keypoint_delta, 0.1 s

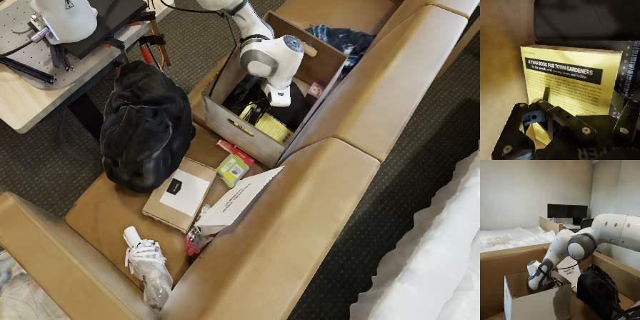R 62 957 644, -26 96 -13, 52 25 82, 87. Camera 1029, 0 89 45, 100 0 0

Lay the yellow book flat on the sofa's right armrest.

R497481506495488494476498473
